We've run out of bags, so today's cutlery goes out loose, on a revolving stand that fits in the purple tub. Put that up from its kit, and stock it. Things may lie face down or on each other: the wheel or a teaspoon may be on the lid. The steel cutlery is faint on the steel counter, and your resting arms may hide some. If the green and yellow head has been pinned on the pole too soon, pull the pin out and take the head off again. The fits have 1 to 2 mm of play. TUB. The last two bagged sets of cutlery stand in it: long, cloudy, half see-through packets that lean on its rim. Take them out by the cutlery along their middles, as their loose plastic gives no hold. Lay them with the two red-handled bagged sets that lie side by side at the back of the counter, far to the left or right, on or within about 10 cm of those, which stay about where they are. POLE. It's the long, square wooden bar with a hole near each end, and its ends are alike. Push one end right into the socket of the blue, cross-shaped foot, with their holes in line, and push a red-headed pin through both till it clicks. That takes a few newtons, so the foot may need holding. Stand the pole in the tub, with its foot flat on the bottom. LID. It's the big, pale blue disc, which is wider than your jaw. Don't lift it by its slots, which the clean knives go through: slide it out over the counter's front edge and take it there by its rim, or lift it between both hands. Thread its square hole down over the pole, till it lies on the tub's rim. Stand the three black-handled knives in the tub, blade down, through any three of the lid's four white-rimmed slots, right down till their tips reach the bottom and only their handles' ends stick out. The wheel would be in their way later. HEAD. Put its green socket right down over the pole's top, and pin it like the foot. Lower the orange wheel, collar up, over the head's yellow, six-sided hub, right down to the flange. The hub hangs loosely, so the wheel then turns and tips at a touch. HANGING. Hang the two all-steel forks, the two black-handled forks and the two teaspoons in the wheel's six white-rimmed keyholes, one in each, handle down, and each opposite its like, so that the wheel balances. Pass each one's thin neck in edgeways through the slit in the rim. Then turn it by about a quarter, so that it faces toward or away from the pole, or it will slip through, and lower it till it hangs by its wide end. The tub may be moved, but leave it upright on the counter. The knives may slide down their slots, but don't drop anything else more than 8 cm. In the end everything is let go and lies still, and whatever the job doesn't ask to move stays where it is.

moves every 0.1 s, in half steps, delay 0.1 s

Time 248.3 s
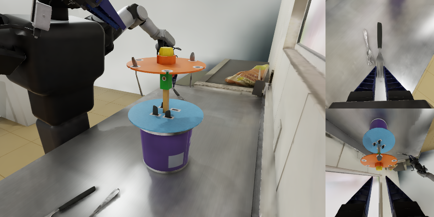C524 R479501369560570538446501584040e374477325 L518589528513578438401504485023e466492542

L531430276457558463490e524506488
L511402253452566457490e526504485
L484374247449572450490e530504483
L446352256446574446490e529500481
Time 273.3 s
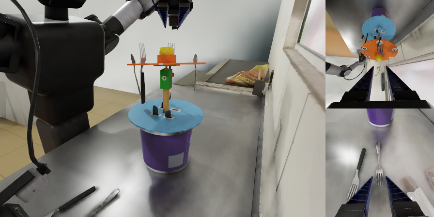C524 R451599317541571557581500442040e391502317 L509502413491571430599500488039e481472516

R502520500
R500514498
R502510498
R502508500
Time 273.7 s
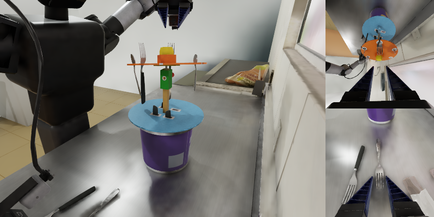C524 R451602317541571557581500442040e393504317 L509502413491571430599500488039e481472516

R502502500500498498460
R502500500500498498460
R502500500500500500475
R502500500500500500478
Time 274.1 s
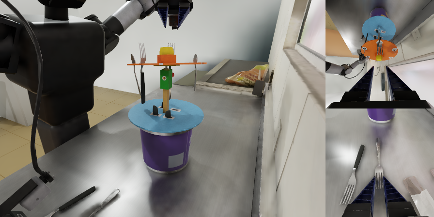C524 R451603317541571557582500442023e393505317 L509502413491571430599500488039e481472516

R502500500500500500478
R500500500500500500478
R500474500
R500450500
R502438502
R501440504
